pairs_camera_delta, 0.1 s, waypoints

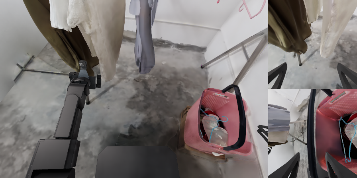R 595 190 555, -41 -43 81, 56 58 59, 49. L -241 -72 640, -8 -46 88, 99 8 13, 99. Base. Camera 1306, 0 -50 -86

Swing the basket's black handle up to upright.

R: position x=+5 y=+5 z=-11 rotation rx=+0.0 ry=+0.0 rz=-0.3 grip=+1 | L: position x=+0 y=+0 z=+0 | base forward=+0 left=+0 turn_left=+0.0
